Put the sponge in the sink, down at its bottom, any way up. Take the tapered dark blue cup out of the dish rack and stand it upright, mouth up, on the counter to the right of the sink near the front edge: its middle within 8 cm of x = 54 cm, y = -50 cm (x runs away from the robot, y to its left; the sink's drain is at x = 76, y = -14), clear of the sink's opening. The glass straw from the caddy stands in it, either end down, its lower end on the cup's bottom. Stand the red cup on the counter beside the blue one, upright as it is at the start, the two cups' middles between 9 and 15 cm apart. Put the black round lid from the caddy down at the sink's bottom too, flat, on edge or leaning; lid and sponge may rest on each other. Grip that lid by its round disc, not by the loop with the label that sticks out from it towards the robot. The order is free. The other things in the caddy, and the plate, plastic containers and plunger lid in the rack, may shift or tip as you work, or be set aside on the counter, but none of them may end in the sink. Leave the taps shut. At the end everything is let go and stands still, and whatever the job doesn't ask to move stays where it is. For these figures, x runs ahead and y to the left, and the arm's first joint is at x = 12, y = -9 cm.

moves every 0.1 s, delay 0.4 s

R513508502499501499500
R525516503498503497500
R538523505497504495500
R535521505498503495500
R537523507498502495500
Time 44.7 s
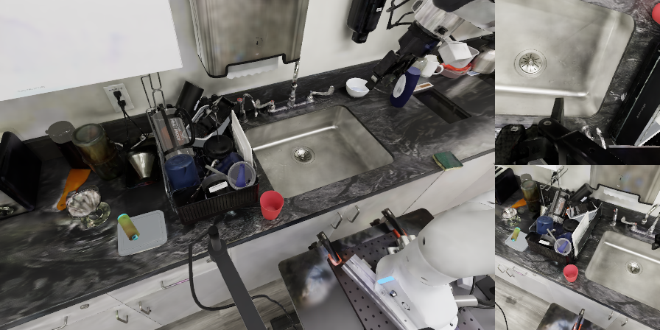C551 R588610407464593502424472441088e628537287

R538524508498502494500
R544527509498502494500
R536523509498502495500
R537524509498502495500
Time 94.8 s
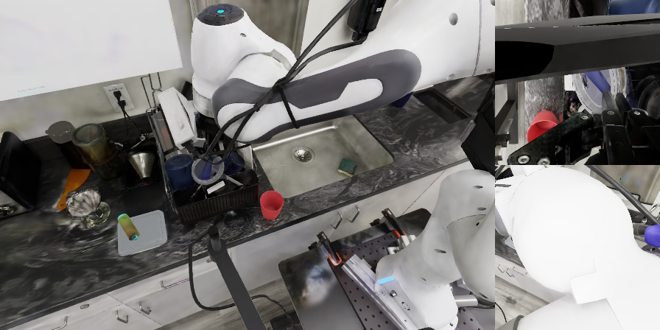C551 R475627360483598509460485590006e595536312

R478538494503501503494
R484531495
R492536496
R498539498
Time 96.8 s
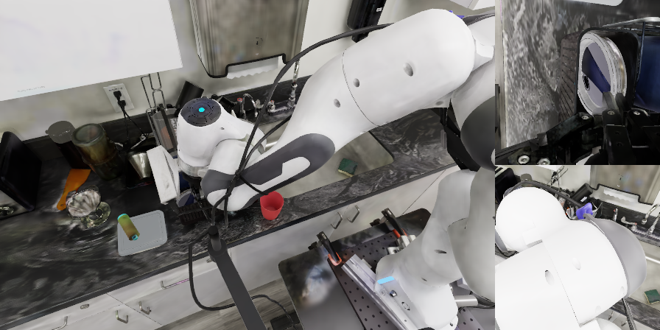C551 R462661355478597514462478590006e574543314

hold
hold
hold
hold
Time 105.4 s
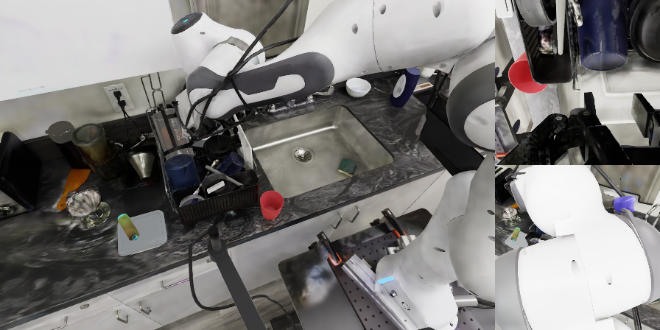C551 R493639384522597506473500596049e578543321

R498501501
R498501501
R498501501
R498501501
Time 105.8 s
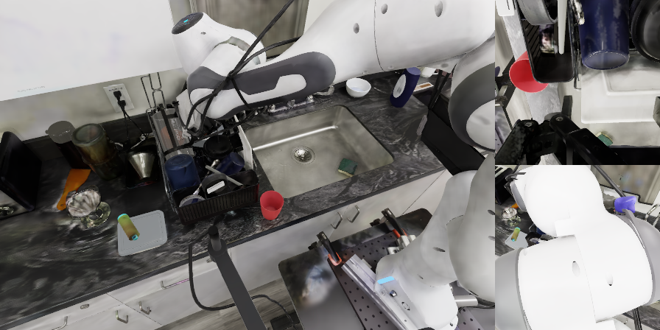C551 R493639384522597506473500596074e578542321

hold
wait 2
R499515500
R499530500
R499542501
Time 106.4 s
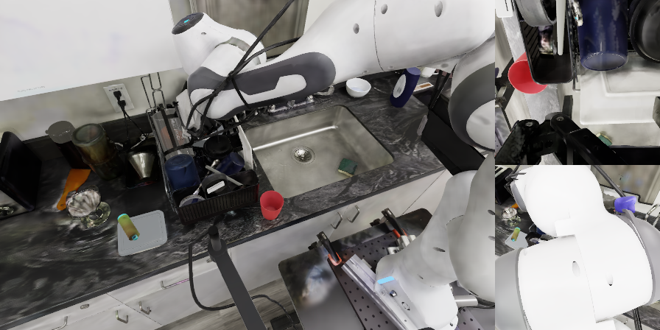C551 R493639384522597507473499596074e578542321

R498540501
R497538502
R496532502
R496528502
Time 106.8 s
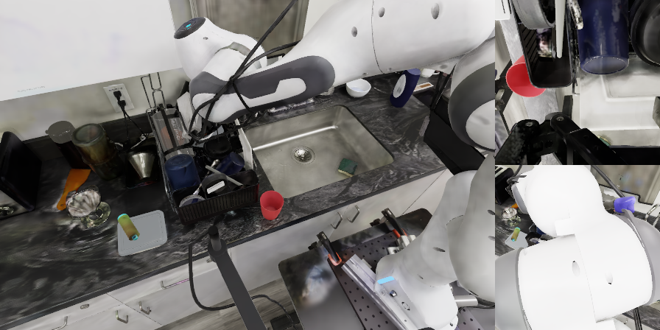C551 R493644384521598507472499596074e577543321

R496524502
R497521502
R497518501
R496515501
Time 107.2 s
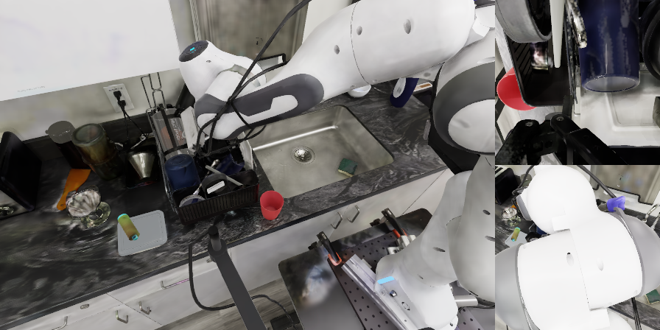C551 R493655384521597507471499596074e574545322

R496514501
R496514501
R496514501
R496513501
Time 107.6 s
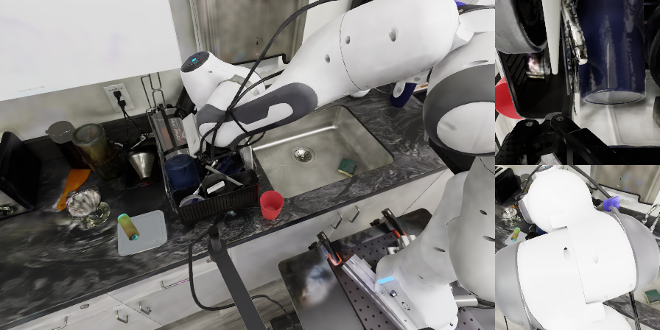C551 R493659385522597507471499596074e573546323

R497510501
R497507501
R497505500
R496504500
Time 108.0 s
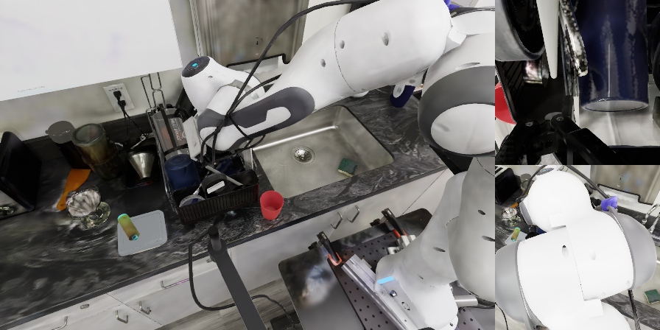C551 R493662385522597507471499596074e572546323

R496504500
R497504501
R497503501
R497502501
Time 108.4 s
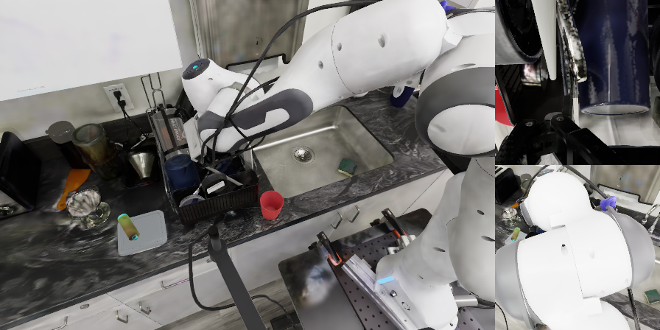C551 R493662385522597507471499596074e571547323

R496500500
R496499500
R497498500
hold
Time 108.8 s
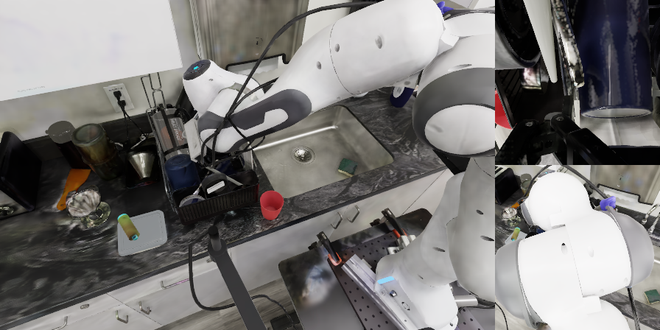C551 R493664385521597506473500596074e571547324

hold
hold
hold
hold
